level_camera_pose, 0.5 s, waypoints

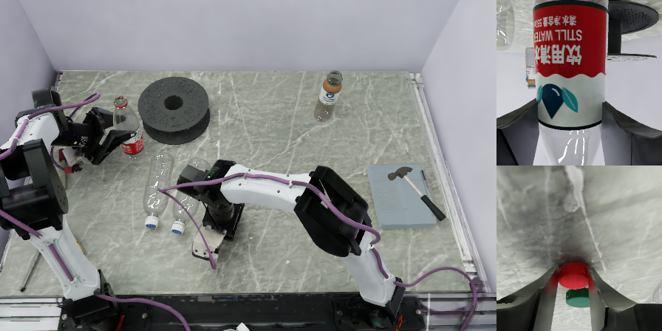R -33 935 416, 0 100 1, -96 0 27, 30. L -298 832 610, 59 70 41, -57 0 82, 54. Camera 948, 2 86 52, 100 -2 0
R492734354500600501404500527030 L425708403559570541443500582054

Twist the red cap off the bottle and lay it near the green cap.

R492734354501600500404501527016 L426708402559570540443501582041
